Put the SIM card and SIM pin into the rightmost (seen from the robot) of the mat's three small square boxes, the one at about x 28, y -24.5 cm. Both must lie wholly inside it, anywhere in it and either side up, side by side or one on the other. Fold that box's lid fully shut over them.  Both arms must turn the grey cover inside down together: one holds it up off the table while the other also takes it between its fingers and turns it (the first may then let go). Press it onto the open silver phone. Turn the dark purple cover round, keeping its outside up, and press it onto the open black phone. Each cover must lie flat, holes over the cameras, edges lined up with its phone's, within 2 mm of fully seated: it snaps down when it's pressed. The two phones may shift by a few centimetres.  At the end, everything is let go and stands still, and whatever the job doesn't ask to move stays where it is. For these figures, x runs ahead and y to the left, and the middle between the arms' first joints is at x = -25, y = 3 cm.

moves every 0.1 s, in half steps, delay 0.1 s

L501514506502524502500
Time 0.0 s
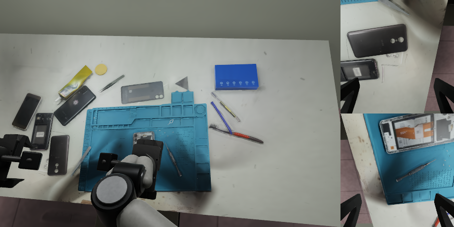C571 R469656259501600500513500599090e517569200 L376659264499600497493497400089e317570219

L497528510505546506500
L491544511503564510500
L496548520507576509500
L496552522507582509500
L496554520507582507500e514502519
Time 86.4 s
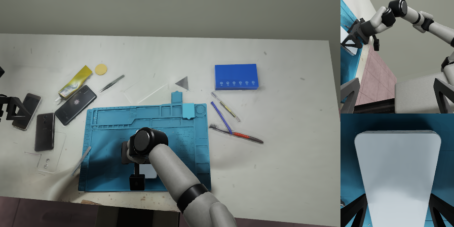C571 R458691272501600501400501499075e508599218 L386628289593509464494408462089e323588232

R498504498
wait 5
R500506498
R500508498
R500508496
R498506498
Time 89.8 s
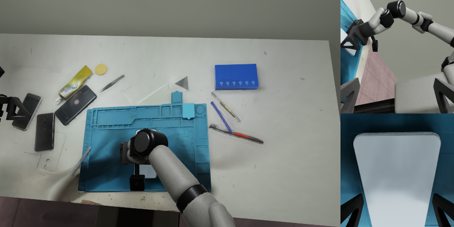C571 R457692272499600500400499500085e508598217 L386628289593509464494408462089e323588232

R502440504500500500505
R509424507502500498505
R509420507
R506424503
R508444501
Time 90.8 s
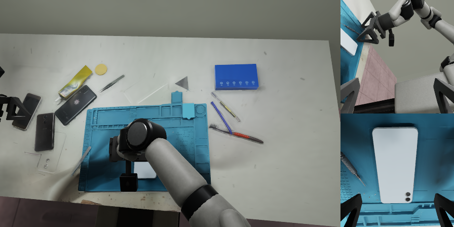C571 R457672272499600501400499500089e512587216 L386628289593509464494408462089e323588232

R502496500
R502496500
hold
hold
hold
hold
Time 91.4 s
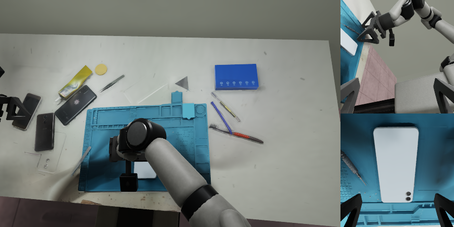C571 R457671272500600501400500500089e512586216 L386628289593509464494408462089e323588232

hold
hold
hold
hold
hold
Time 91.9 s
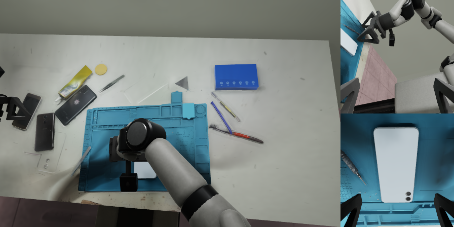C571 R457671272500600501400500500089e512586216 L386628289593509464494408462089e323588232

hold
hold
hold
hold
hold
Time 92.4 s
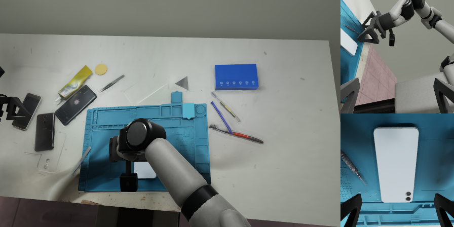C571 R457671272500600501400500500089e512586216 L386628289593509464494408462089e323588232

done
